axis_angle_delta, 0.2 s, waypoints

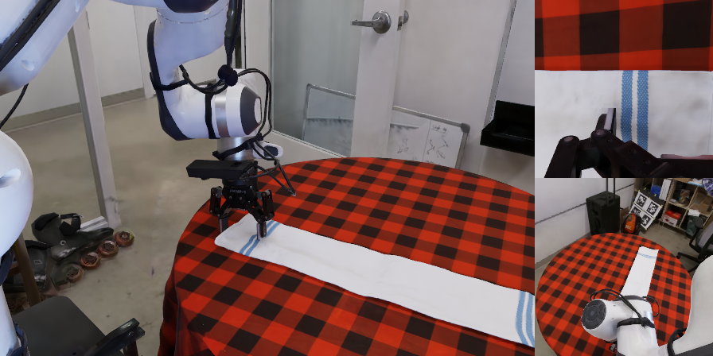R 551 227 10, -20 -23 -95, -26 95 -18, 88. Camera -20 -396 581, 64 62 -45, 69 -72 0

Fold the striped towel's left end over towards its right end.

position: -0.2 -1.8 3.1; rotation: -0.98 -0.22 0.01 16.9
